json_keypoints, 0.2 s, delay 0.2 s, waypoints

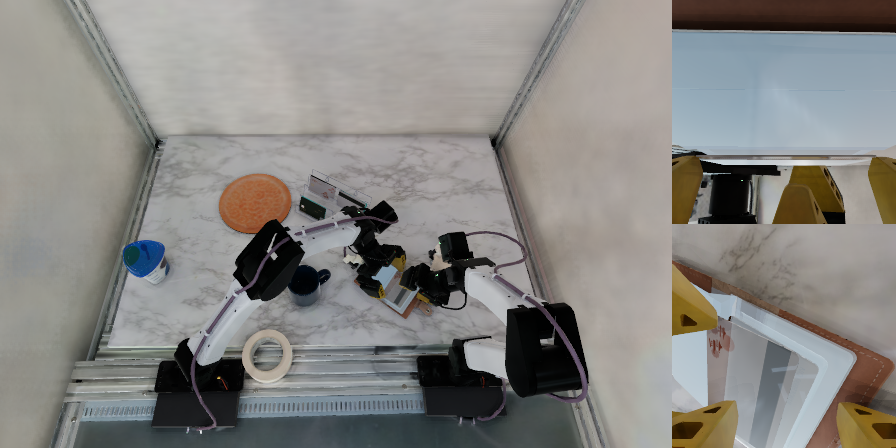R 201 -213 30, 18 43 -88, -34 -81 -47, 49. L 224 -161 31, -40 -52 -76, 80 -60 -1, 84. Camera -160 16 970, 51 -3 -86, -2 -100 2
{"right": {"points": [179.6, -264.5, 136.3, 213.3, -184.5, 46.5, 189.6, -240.9, 14.1]}, "left": {"points": [271.1, -98.9, 121.9, 265.4, -192.6, 30.8, 181.9, -130.2, 31.5]}}

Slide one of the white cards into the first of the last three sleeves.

{"right": {"points": [179.6, -262.8, 141.4, 215.8, -180.4, 54.5, 192.1, -236.7, 19.7]}, "left": {"points": [270.7, -99.6, 122.6, 263.7, -191.9, 31.5, 184.4, -131.9, 31.1]}}
